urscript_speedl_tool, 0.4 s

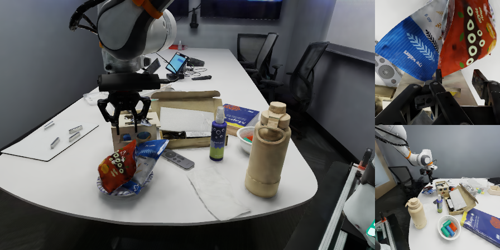R -165 287 563, -3 100 2, -94 -2 -33, 44. Camera 448, 1 43 90, 100 -2 0

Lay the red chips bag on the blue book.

speedl(in_tool([0.043, -0.003, 0.004, -0.02, -0.02, 0.11]), a=5)
rq_move(126)
